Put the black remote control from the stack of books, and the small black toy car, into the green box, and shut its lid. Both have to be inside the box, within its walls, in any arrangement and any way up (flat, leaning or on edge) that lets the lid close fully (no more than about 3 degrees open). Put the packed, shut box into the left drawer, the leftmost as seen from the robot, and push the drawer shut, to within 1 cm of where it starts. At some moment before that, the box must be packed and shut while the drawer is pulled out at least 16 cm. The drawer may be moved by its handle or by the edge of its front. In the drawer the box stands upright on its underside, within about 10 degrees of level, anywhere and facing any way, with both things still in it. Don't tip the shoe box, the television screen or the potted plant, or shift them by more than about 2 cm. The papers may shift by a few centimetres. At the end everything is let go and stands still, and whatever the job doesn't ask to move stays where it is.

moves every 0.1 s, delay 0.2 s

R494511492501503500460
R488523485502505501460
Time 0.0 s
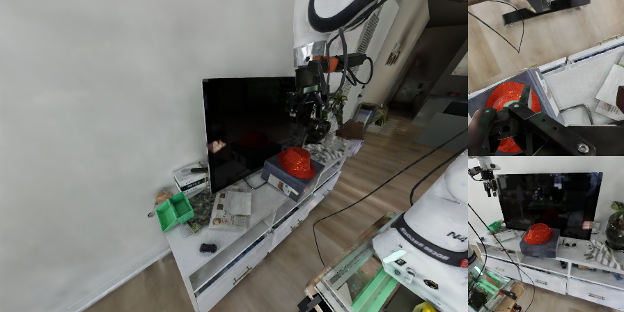C532 R561545374520597488405516472087e627461295

R482533478503508501460
R484528481503507501460
R484528480503507501469
R483529479503508502478
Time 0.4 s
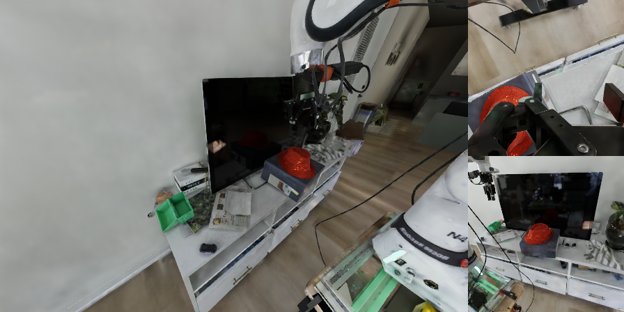C532 R558551371520597488405517475062e627462295

R480533477503510502487
R485526481503508502500
R484528481503508502500
R482530480503509502500
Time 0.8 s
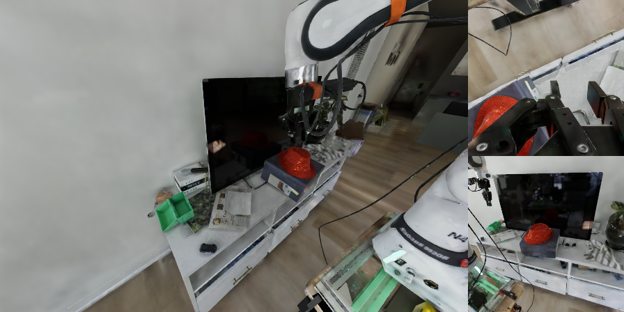C532 R553560365519598490403517482035e626462294

R480534477503510502500
R484527481502508502500
R483529481502508502500
R482530480503509502500
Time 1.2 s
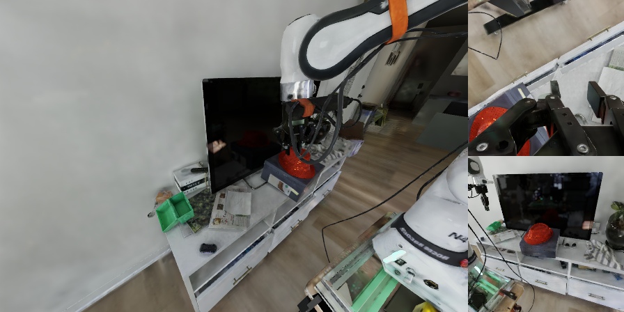C532 R549568359517598491402516489035e625462294

R479535477503510502500
R483528481502508501500
R483529480502508501500
R481530479502509502500
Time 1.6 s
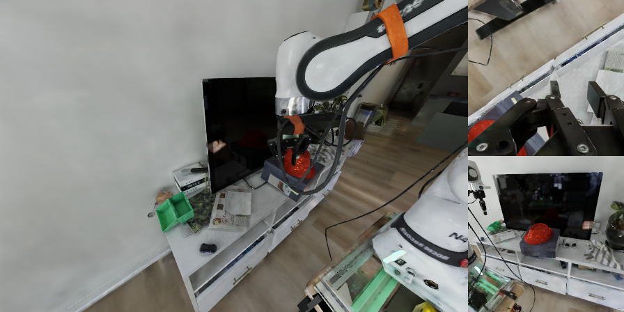C532 R544577353515599493401515496035e623462295

R478535476502510502500
R483528480501508502500
R483530480501508502500
R481531480502509502500
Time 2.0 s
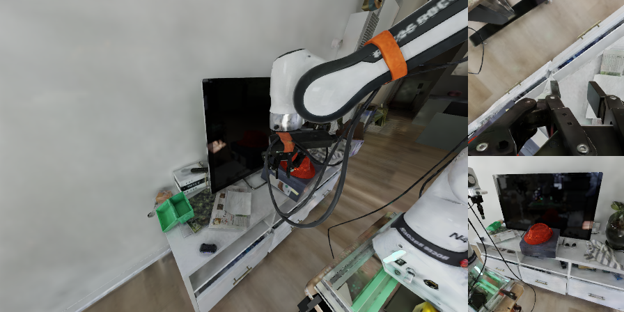C532 R540586347514599495401514503035e620462298

R479535477502510502500
R483528481502507501500
R484530482502507501500
R482532482503508501500
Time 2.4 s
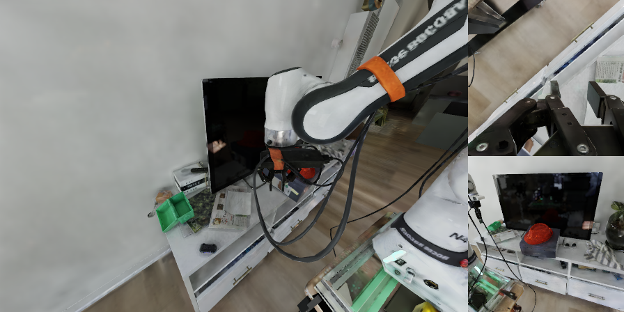C532 R535594341512599495401512511035e616462302

R480537480503509501500
R484529483502507501500
R483531482501507501500
R481533482501508501500
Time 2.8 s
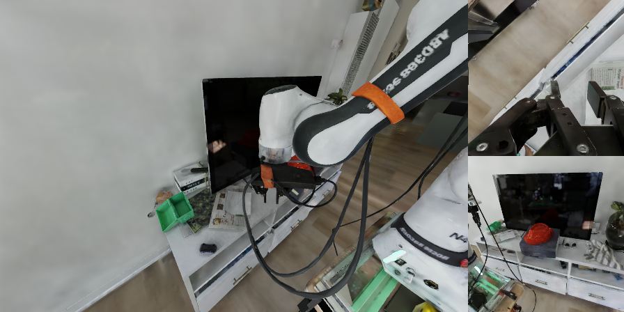C532 R530603335511599498402511518035e611463308

R477537479502509501500
R479529482500508501500
R477530479499508502500
R474532479500509502500
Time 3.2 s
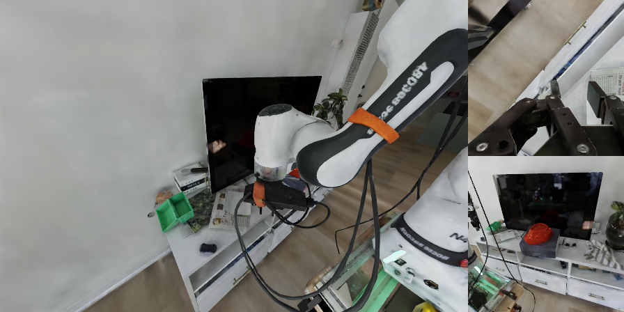C532 R527612330511599501403510524035e604465317

R473536477502510502500
R478529481501508501500
R477532481500508501500
R475534483501509501500
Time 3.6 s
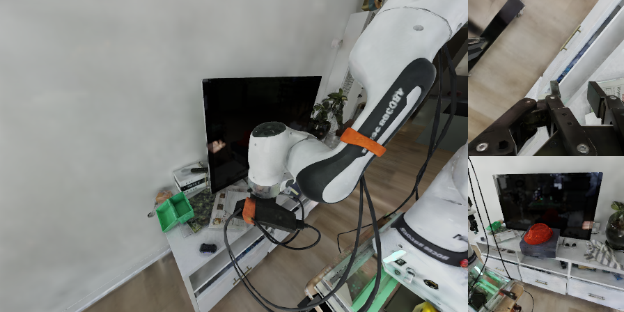C532 R522620324509600502405508531035e596470326

R473539482502510502500
R478532485501507501500
R478535484502508501500
R476537486502509502500
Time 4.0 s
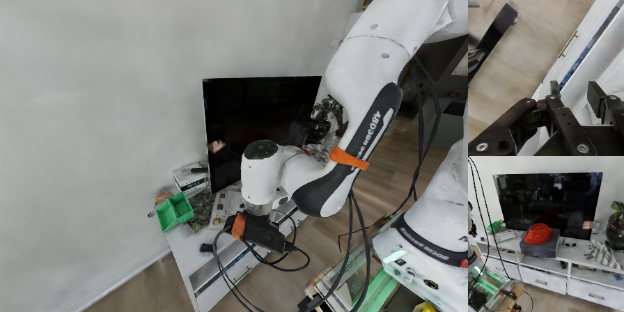C532 R518629318509600503408507538035e587476331

R474542485503510502500
R478534488502508502500
R478537488503508502500
R476539490504509504500
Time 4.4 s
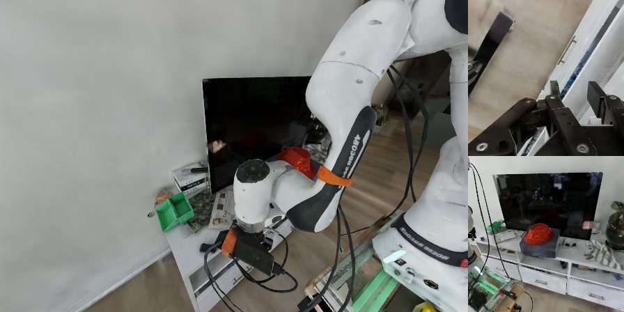C532 R514639314508600504411506545035e578483331

R475544489505510505500e462533474
R479535491503507504500e469526472
R479538491504507504500
R478539492504509504500
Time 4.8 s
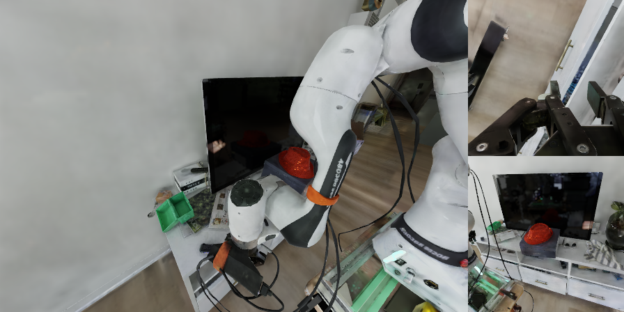C532 R510649310506600506415502552035e569491328

R476544493504511505500
R480536495503508505500e475530466
R480539496504508505500e476534460
R480542496504509505500
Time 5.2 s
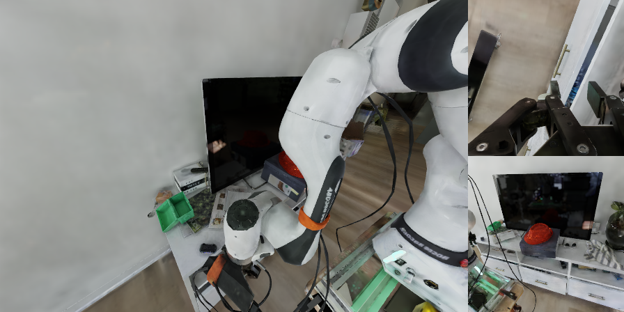C532 R506660308504599509419498559035e561498320

R478546495505510506500
R480537496504508505500
R480539498504508505500
R478541500504509505500
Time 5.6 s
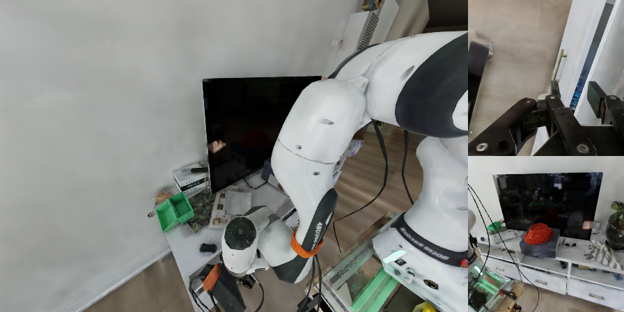C532 R503671306502599513424493565035e555507309

R476546502505511506500e488551458
R479537501504508506500e492542464
R479540503504505506500
R478542506504503505500
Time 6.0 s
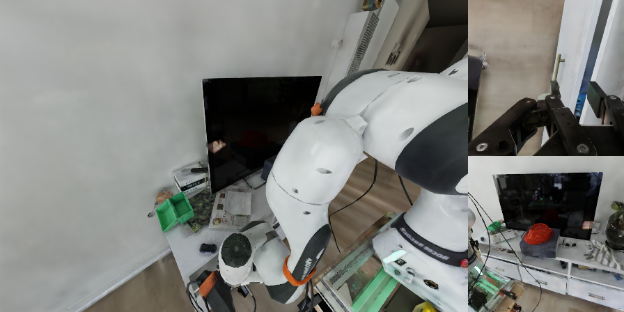C532 R500681306500599516432489572035e551518299

R476546511504503505500
R478536511504503505500e497545481
R478538512504503506500e499549480
R477540512504502506500
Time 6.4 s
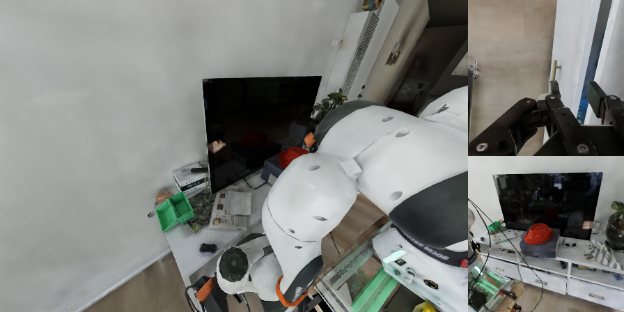C532 R497692307498598519435484574035e550529292

R476542512504500505500
R478535512503499504500
R479532513503499504500e504545490
R480528512502500504500e506541488
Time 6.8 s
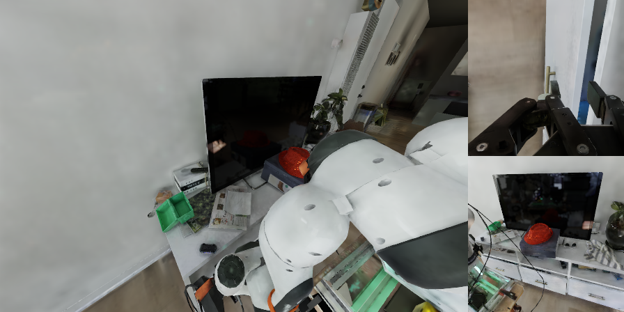C532 R494703311496597523439479576035e549541289

R481525508502499504500
R483522505502498504500
R485519504502498503500
R486516505502499503500
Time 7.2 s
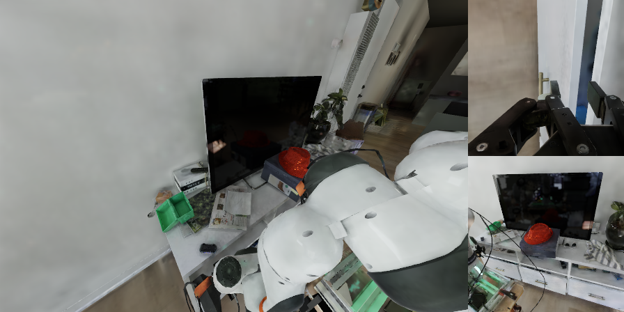C532 R491710315494597525441477577035e550551287

R486513505502499503500e507524492
R487512505e507523491
R488511503
R489512502
